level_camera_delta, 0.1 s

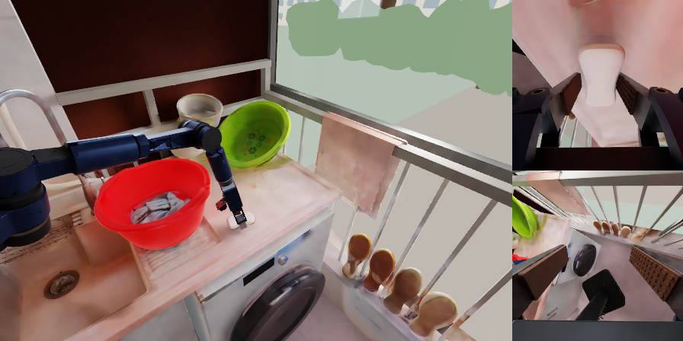R 504 251 231, -1 83 55, 78 35 -51, 75. L -56 601 562, 18 98 10, -37 -3 93, 46. Base. Camera 868, 0 58 81, 100 1 0

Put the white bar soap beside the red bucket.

R500500500500500500500 L499502503500500500495 B500500500
